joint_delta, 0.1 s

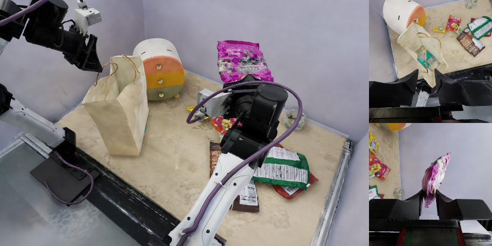R joints 1 56 64 -15 -44 -91, 326 -201 419, 70 71 -9, 11 3 99, 33. L joints -37 62 106 -85 -20 -16, 184 231 394, 76 -15 -63, -20 -98 -1, 44. Camera -184 -364 819, 56 39 -73, 58 -82 0

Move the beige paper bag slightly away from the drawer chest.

R503499500496507500489 L543487424575526524499
